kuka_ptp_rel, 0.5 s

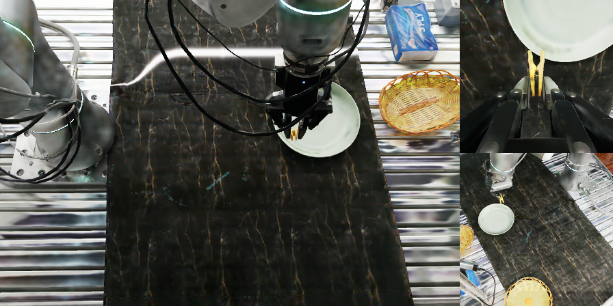R joints 0 -10 8 139 -28 56 -48, 452 -81 115, 4 -23 -97, 98 -17 8, 13. Camera 275 -376 842, 6 34 -94, 99 -12 2

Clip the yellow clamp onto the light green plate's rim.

PTP_REL {A1 16.87, A2 -4.47, A3 3.31, A4 -0.11, A5 -17.91, A6 -18.42, A7 41.44}
GRIP(0.0)
